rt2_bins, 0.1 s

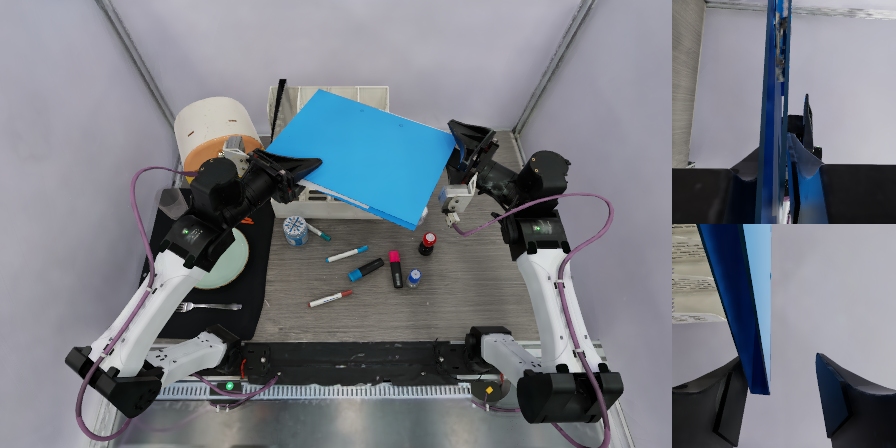R 333 -191 423, 61 79 3, 1 -5 100, 54. L 280 70 423, 77 -62 -12, 11 -6 99, 7. Camera -160 8 963, 50 3 -87, 0 -100 -3

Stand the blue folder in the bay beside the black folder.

0 128 128 128 129 128 128 83 128 128 128 128 128 128 255
